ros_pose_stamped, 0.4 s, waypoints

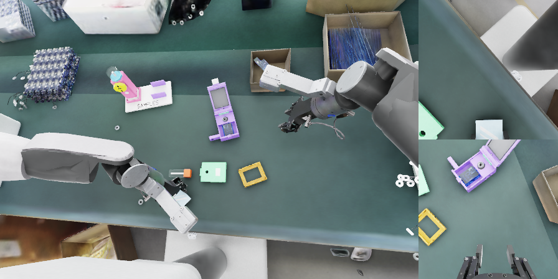R 430 -280 113, 18 38 -91, 91 -42 0, 37. L 224 27 29, -10 -13 -99, -76 65 -1, 41. Camera 152 -204 737, 33 19 -92, 6 -98 -18
right_pose: {position: {x: 0.4298, y: -0.2799, z: 0.1126}, orientation: {x: -0.824, y: -0.524, z: -0.182, w: 0.116}}
right_gripper: {position: 0.0369}
left_pose: {position: {x: 0.2243, y: 0.0266, z: 0.0289}, orientation: {x: 0.416, y: -0.905, z: 0.039, w: 0.075}}
left_gripper: {position: 0.0411}

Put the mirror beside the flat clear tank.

right_gripper: {position: 0.0371}
left_pose: {position: {x: 0.2230, y: 0.0202, z: 0.0178}, orientation: {x: 0.409, y: -0.909, z: 0.036, w: 0.073}}
left_gripper: {position: 0.0287}
